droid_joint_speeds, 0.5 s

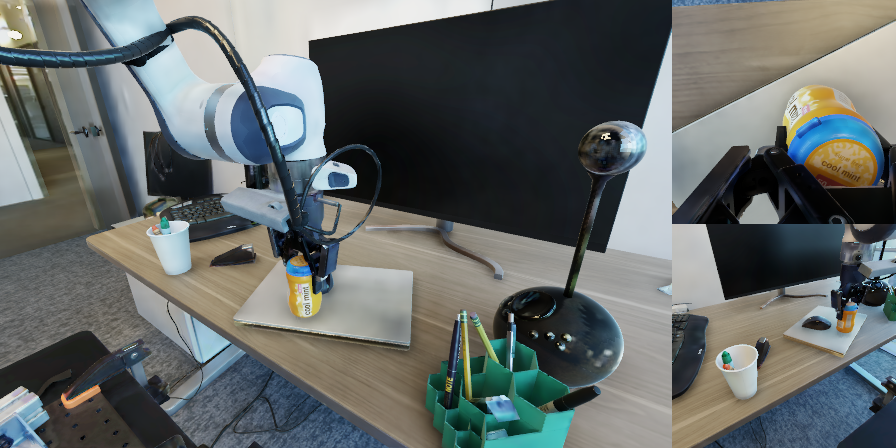R joints 0 31 3 -118 -4 148 5, 590 33 81, 0 1 -100, 0 100 1, 58. Camera 258 -328 383, 70 61 -37, 64 -77 -3

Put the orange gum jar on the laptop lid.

[-0.01, 0.00, 0.01, 0.00, -0.01, 0.00, 0.00, 0.81]
